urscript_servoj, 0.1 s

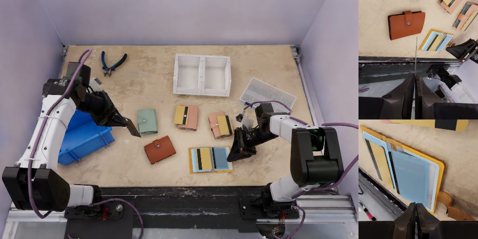R joints 2 90 40 -42 -42 -1, 180 -183 35, -5 66 -75, 3 -75 -66, 0. L joints -3 77 75 -72 28 -39, 235 193 213, 21 -48 -85, 47 -71 52, 0. Camera -162 10 959, 48 0 -88, 0 -100 0
servoj([0.0398, 1.5658, 0.7059, -0.7244, -0.7271, -0.0132]) # right
rq_move(255) # right
servoj([-0.0468, 1.3366, 1.3039, -1.2542, 0.4850, -0.6778]) # left
rq_move(254) # left

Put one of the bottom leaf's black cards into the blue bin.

servoj([0.0398, 1.5658, 0.7062, -0.7244, -0.7284, -0.0132]) # right
servoj([0.0951, 1.4256, 1.4305, -1.4241, 0.4024, -0.5301]) # left
rq_move(255) # left
